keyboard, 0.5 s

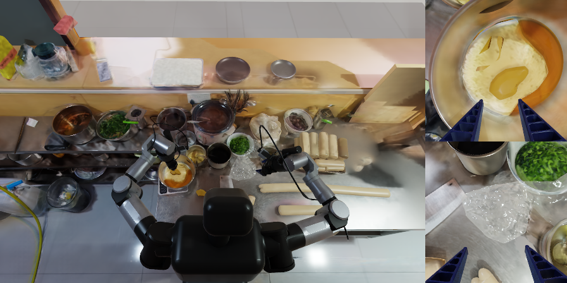R 296 1201 519, -47 83 30, 58 4 81, 69. L -210 1249 532, 11 99 1, 53 -5 -85, 43. Camera 1372, 2 87 49, 100 -2 0

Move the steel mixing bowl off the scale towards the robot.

L> a70 r15 w16 k10 q33 l5
